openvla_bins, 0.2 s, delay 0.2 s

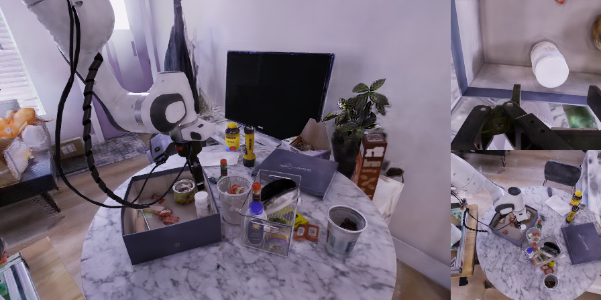R -88 104 716, 15 87 47, -33 -40 85, 74. Camera 571, -4 -89 -45

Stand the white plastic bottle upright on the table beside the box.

127 130 131 128 128 128 245
